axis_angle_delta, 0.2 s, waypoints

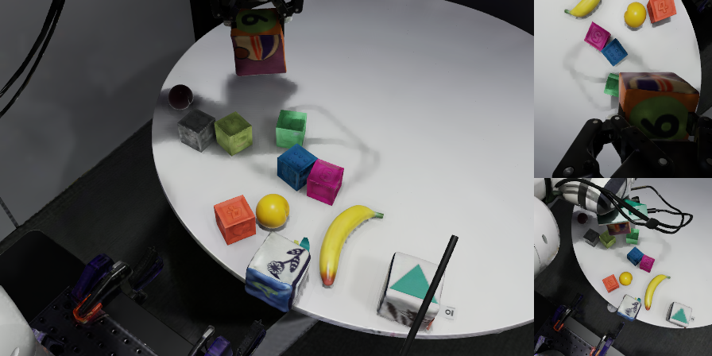R 566 63 289, 1 -1 -100, -65 76 -1, 68. Camera 17 -341 754, 53 37 -77, 58 -82 0

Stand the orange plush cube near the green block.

position: 3.4 2.6 -2.5; rotation: 0.79 0.52 0.33 1.0; gripper: 2.7
